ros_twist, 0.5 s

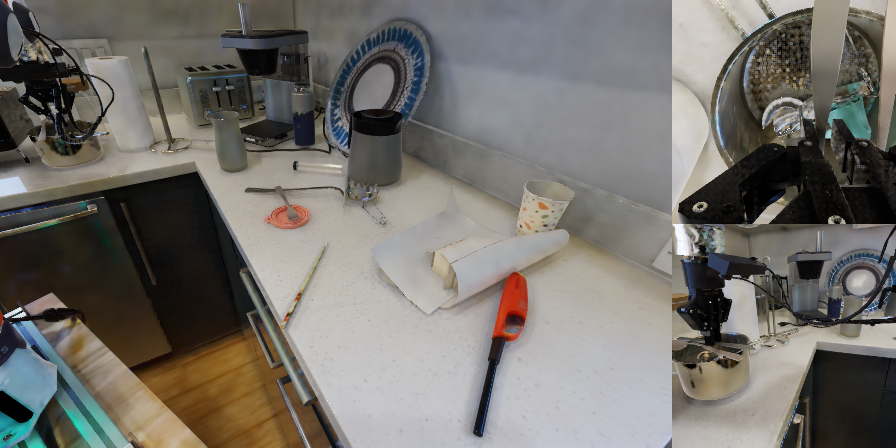R 405 655 120, 4 8 -100, -91 42 0, 18. Camera 67 -597 405, 68 48 -55, 57 -82 0

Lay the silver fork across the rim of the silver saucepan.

twist: {linear: {x: -0.002, y: -0.001, z: 0.000}, angular: {x: -0.02, y: 0.01, z: 0.00}}
gripper: {position: 0.023}
